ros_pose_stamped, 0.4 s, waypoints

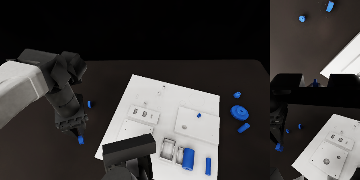R 280 -8 105, 81 26 -53, 26 -96 -6, 50. L 348 131 97, -2 0 -100, 31 -95 -1, 10. Camera 175 -36 559, 59 0 -80, 0 -100 -1
right_pose: {position: {x: 0.2797, y: -0.0078, z: 0.1052}, orientation: {x: -0.868, y: -0.100, z: -0.478, w: 0.092}}
right_gripper: {position: 0.0503}
left_pose: {position: {x: 0.3480, y: 0.1307, z: 0.0973}, orientation: {x: -0.988, y: -0.155, z: 0.009, w: 0.003}}
left_gripper: {position: 0.0095}

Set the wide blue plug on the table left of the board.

right_pose: {position: {x: 0.2824, y: -0.0682, z: 0.0979}, orientation: {x: -0.934, y: -0.033, z: -0.350, w: 0.065}}
right_gripper: {position: 0.0499}
left_pose: {position: {x: 0.3524, y: 0.1644, z: 0.0814}, orientation: {x: -0.998, y: -0.041, z: 0.051, w: 0.000}}
left_gripper: {position: 0.0000}
